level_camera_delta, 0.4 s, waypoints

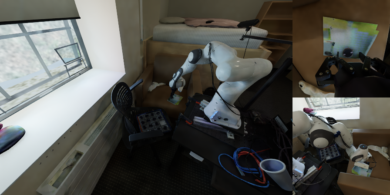R 350 891 1075, -1 100 0, -48 0 -88, 79. Camera 618, 0 65 76, 100 0 0

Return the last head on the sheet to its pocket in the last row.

R501512503500498499499
